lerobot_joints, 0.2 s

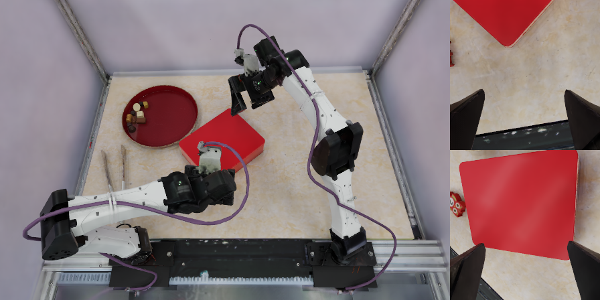R joints 27 130 139 -70 -25 1, 419 -16 205, 19 58 -79, 57 -72 -40, 89. L joints -70 70 53 -46 -34 -53, 164 78 141, 64 -16 -75, -16 -98 8, 89. Camera -158 16 959, 49 3 -87, 1 -100 -3
{"right_j1.pos": 26.8, "right_j2.pos": 129.8, "right_j3.pos": 139.1, "right_j4.pos": -70.0, "right_j5.pos": -24.6, "right_j6.pos": 1.4, "right_grip.pos": 100, "left_j1.pos": -69.9, "left_j2.pos": 70.3, "left_j3.pos": 53.2, "left_j4.pos": -45.5, "left_j5.pos": -34.0, "left_j6.pos": -53.2, "left_grip.pos": 100}

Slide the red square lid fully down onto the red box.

{"right_j1.pos": 26.8, "right_j2.pos": 129.8, "right_j3.pos": 139.1, "right_j4.pos": -70.0, "right_j5.pos": -24.6, "right_j6.pos": 1.4, "right_grip.pos": 100, "left_j1.pos": -70.8, "left_j2.pos": 70.0, "left_j3.pos": 53.1, "left_j4.pos": -52.3, "left_j5.pos": -36.4, "left_j6.pos": -56.5, "left_grip.pos": 100}
